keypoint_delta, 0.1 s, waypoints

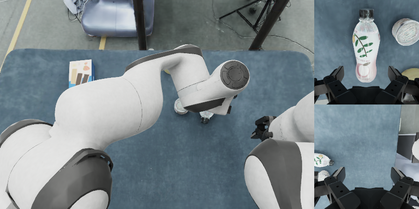R 250 571 108, -1 100 -2, -3 -2 -100, 85. L 203 751 376, 9 94 33, -97 0 26, 85. Camera 867, -1 92 40, 100 1 0

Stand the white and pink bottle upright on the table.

L503523510504500498495501500
